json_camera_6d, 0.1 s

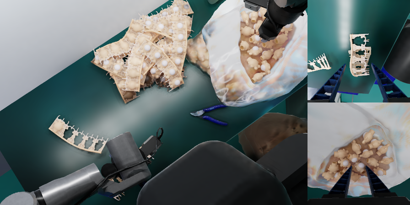R 359 -214 1116, -1 23 97, 56 -80 20, 42. L -79 208 1100, -6 22 97, 72 69 -11, 74. Camera 1182, 0 -24 -97
{"right": {"position": [0.359, -0.214, 1.116], "rotation": [-0.826, -0.550, 0.126, 0.564, -0.802, 0.196], "gripper": 0.042}, "left": {"position": [-0.079, 0.208, 1.100], "rotation": [0.696, -0.689, 0.204, 0.716, 0.689, -0.112], "gripper": 0.074}}

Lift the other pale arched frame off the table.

{"right": {"position": [0.359, -0.214, 1.115], "rotation": [-0.825, -0.550, 0.127, 0.564, -0.802, 0.196], "gripper": 0.042}, "left": {"position": [-0.091, 0.193, 1.063], "rotation": [0.623, -0.759, 0.191, 0.781, 0.616, -0.099], "gripper": 0.075}}
